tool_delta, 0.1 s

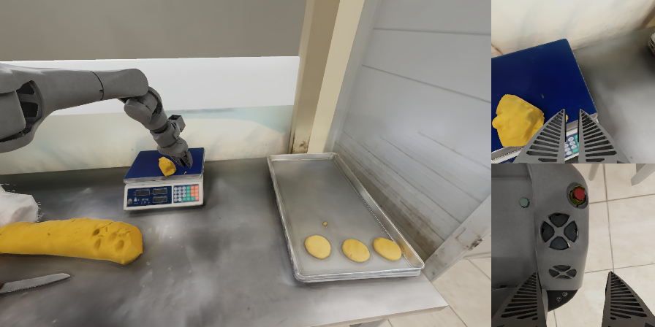R 254 1049 -76, 0 100 -2, 100 0 1, 119. L -246 489 668, 9 91 40, 97 0 -22, 22. Base. Camera 648, 0 59 81, 100 0 0

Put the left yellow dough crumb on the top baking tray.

R500500500500500500499 L498491498501500498501 B500500501
